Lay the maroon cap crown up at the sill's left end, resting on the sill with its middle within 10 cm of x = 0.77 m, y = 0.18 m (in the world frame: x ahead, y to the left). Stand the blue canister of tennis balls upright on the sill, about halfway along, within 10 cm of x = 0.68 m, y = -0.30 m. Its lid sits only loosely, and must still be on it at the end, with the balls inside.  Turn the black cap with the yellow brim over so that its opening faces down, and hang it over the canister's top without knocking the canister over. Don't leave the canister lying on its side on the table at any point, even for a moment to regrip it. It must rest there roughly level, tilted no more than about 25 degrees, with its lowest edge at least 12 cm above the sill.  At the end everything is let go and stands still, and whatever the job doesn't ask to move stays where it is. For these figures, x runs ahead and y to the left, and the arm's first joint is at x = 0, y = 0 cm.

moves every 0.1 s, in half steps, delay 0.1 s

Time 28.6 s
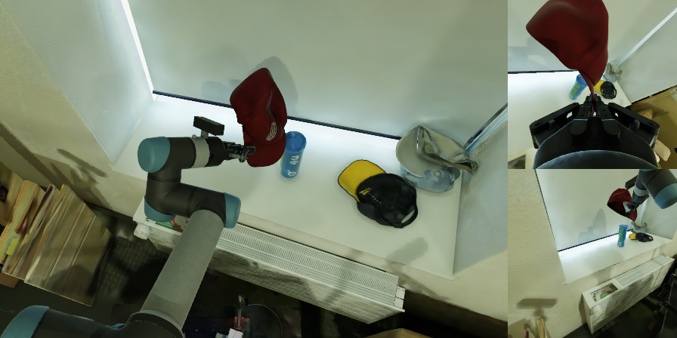C563 R503725380572558538567454441004

R475544562496480493497
R461564586495470490497
R447584607495462487497
R432602620494454483497
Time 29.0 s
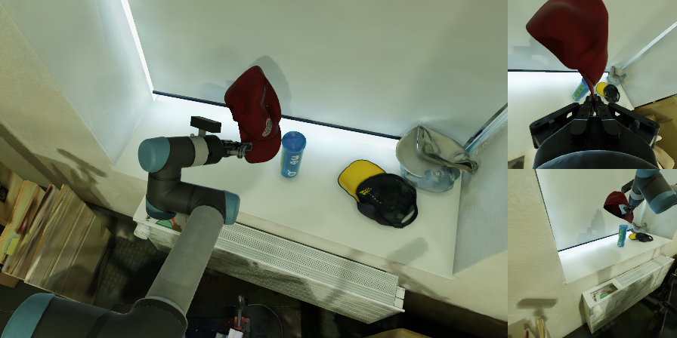C563 R501728385571557541569453446004

R415620629494448480497
R401636629492444476497
R385652626492440473497
R374662615493438469497
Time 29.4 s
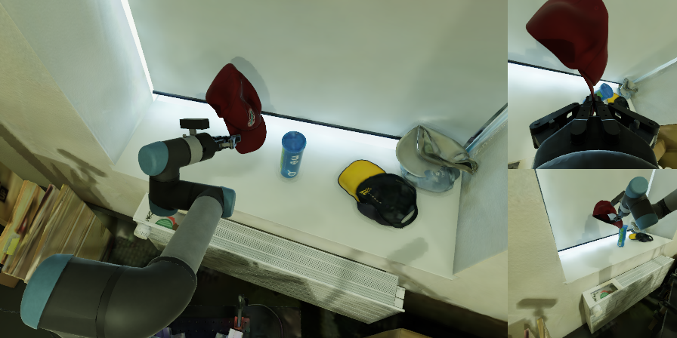C563 R490743401565553555575445464003

R363670602496436466497
R357676583497436465497
R352676562499438463497
R353674540500440462497
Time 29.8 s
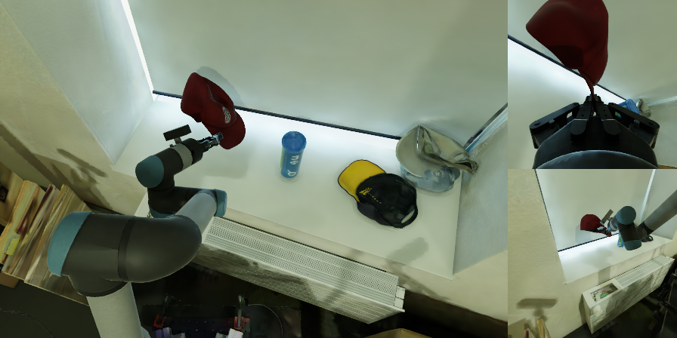C563 R477760413556547568575436483003

R355666521501442460497
R363656503503446462497
R374642489504452463497
R387626477506458467497
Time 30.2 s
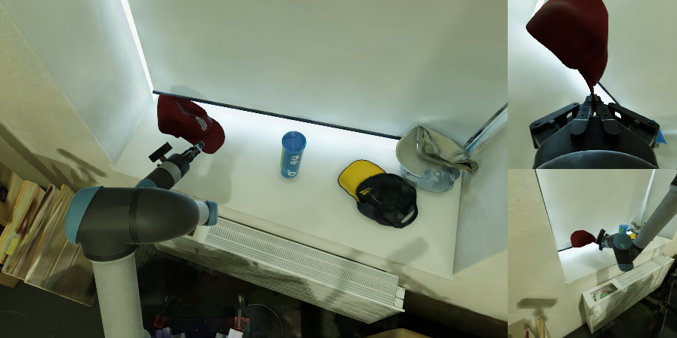C563 R457783417543538582564423502003

R404608471505464472497
R423586472505472477497
R444564478502480483497
R464542486502488489497
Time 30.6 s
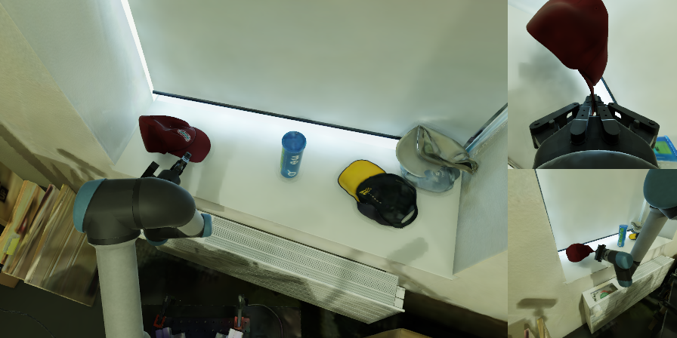C563 R446795415534532588554417509003

R480526492501494493497
R491514497
R497508500
R499506501
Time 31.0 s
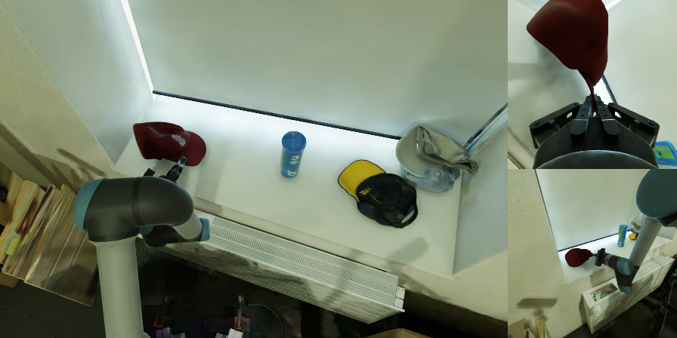C563 R442800413531530590550414511003

R500504503
R501504501
hold
hold
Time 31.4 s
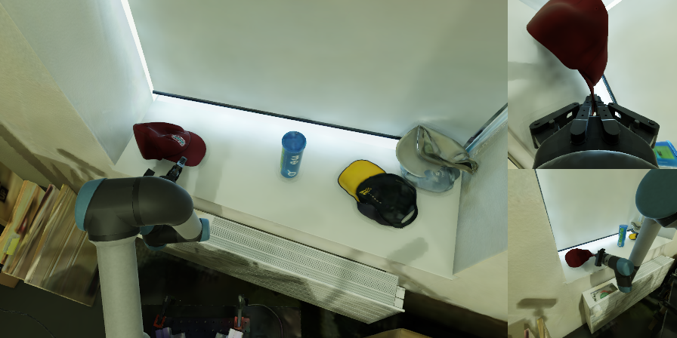C563 R441800413531530590549414511003

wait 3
R500512500
R500524500
R500526500
R500526500500500500532
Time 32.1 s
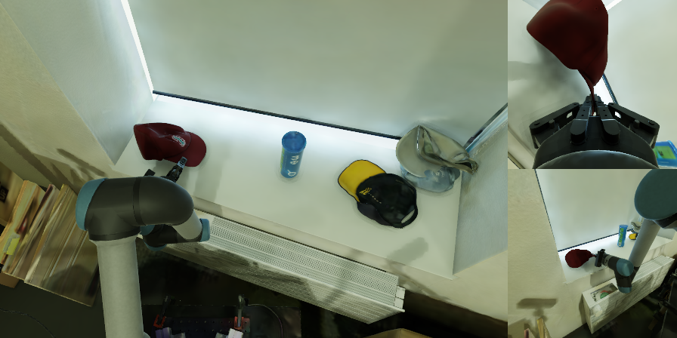C563 R442801413531530590549414511003

R500522500500500500532
R497512489500500500532
R494502478500500500532
R489494468500500500523
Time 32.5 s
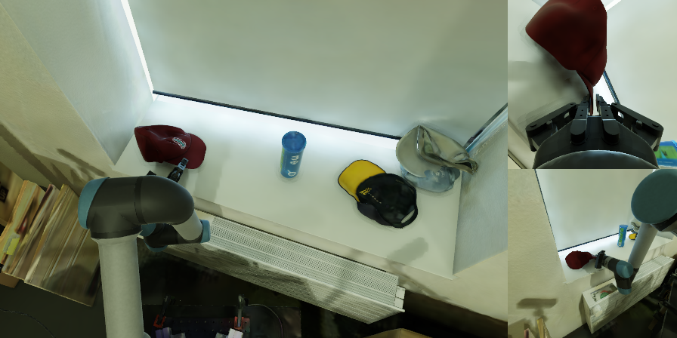C563 R442804413531530590549414511012

R487490461500498500507
R484486458
R485486461
R486478465501500501530
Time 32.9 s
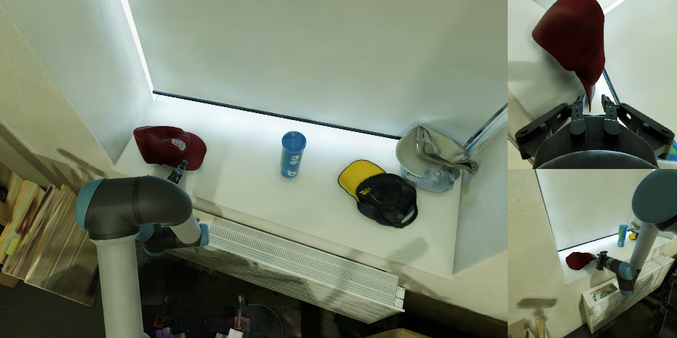C563 R440804408531530590549414512035

R488470469501500501530
R488462472501500501530
R489456473500500500530
R489454473500500500518
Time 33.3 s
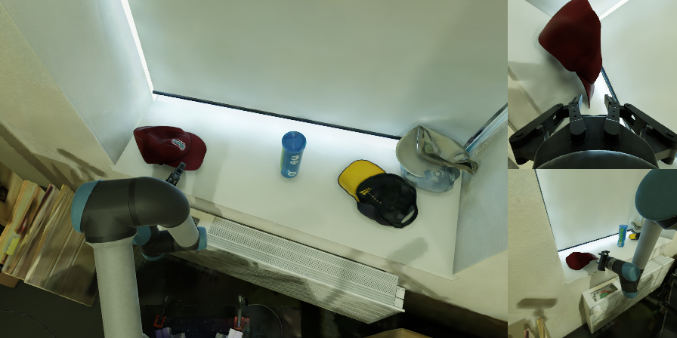C563 R439801404531530590549414511055

R489454473
R489454473
R491462478
R492472485
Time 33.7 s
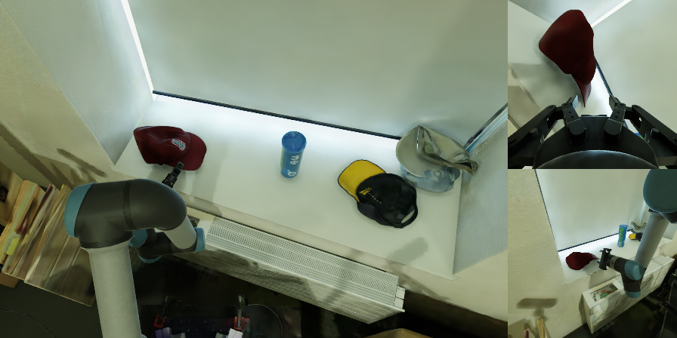C563 R438796401531530590549414511065

R495482490
R497488494
R497492497
R497494497
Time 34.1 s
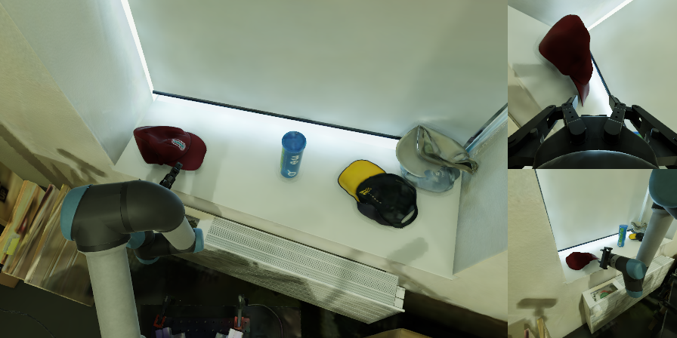C563 R437794400531530590549414511065

R499496499
hold
hold
hold
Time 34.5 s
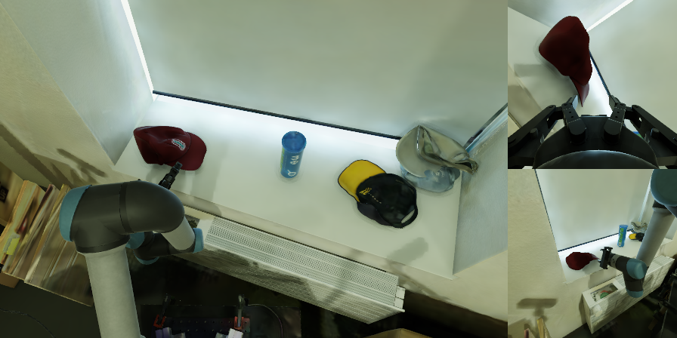C563 R437793400531530590549414511065

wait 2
R503500500
R510498501500504506500
R521494504502508513500
R536490506505512521500
R554484507507518528500
R571480509510524536500
R585474508511530543500
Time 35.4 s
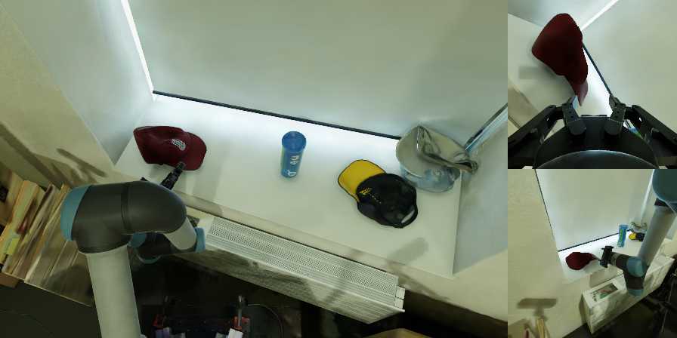C563 R441792400532531590556418508065

R599470508516536550500
R613466505518540557500
R625464501522546562500
R634462497523550566500
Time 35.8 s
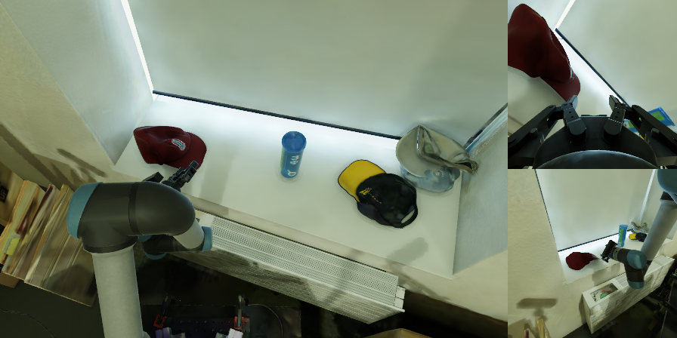C563 R451788401538533587572431495065

R641460492528554570500
R647460486531556573500
R651458479532558574500
R652458472537560575500
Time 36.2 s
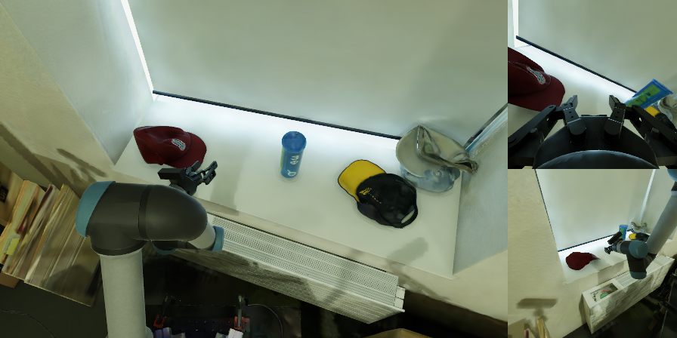C563 R468784401546536581585455471065

R653458465538562574500
R653460459541564574500
R651462452542566572500
R647462448545566569500
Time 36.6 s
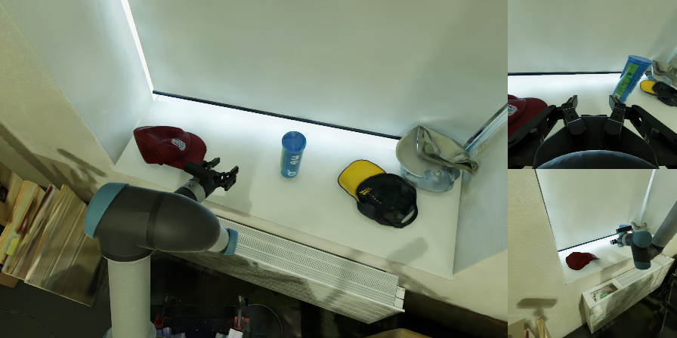C563 R486779397554540574583489445065

R641464443545566566500
R634466439545564564500
R627468438546562559500
R617470437544560555500
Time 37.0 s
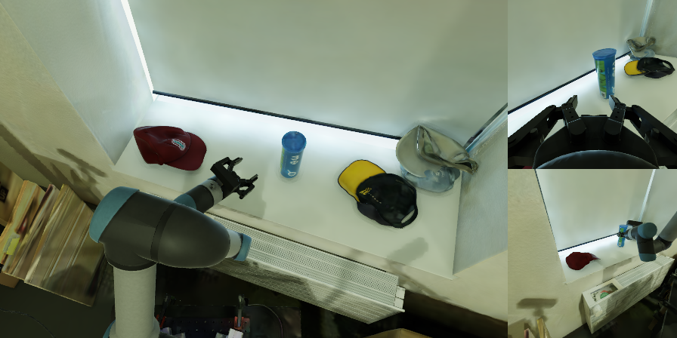C563 R502774391562543566564522426065

R608474437543556551500
R597476440540552545500
R586480443537548540500
R573482448531542534500
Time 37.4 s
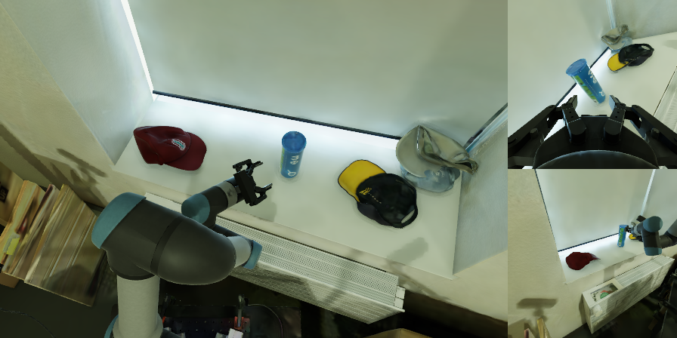C563 R515771384567546559538547420065

R561486455528536529500
R548490463522528523500
R536492473515522516500
R523496481510514510500
